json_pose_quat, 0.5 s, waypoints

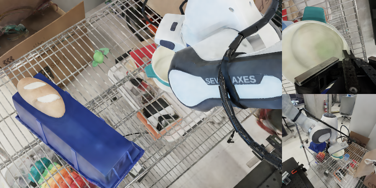R 586 6 177, 8 -3 -100, -97 23 -8, 4. Camera 337 332 855, 38 -28 -88, -60 -80 0
{"arm": {"position": [0.586, 0.006, 0.177], "rotation": [0.022, -0.619, 0.784, -0.034], "gripper": 0.004}}

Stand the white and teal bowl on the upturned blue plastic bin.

{"arm": {"position": [0.579, 0.170, 0.239], "rotation": [0.021, -0.881, 0.473, -0.013], "gripper": 0.000}}
